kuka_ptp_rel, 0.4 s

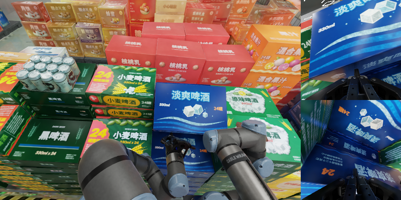R joints -83 -60 -132 -207 260 -17, 322 -297 1120, 73 27 -63, -42 90 -11, 0. L joints -144 -106 -141 33 136 -6, 334 -101 1110, 92 -3 -38, -17 -93 -32, 0. Camera -88 29 1857, 67 -1 -74, 1 -100 2

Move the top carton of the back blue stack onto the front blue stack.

R: GRIP(0.4)
L: PTP_REL {A1 0.21, A2 -0.01, A3 0.04, A4 0.10, A5 -0.18, A6 0.17}
